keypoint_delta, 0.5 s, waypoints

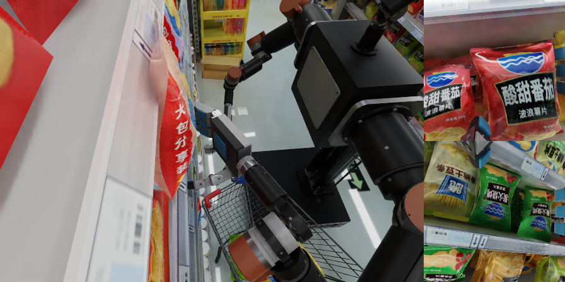R -37 963 727, -100 9 1, 4 33 94, 138, tips -101 -35 149, -161 -197 129, -134 -218 126, -104 -235 124. L -76 490 271, -91 5 -40, -39 -37 84, 141, tips -104 37 147, -155 202 129, -126 220 127, -92 230 129. Camera 583, 0 83 57, 100 0 0

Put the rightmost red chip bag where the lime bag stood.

R500500500500498496500502504t500499500i501501501m501501501r500500500 L485500496501502492500498502t500500500i503496503m503496503r503494503
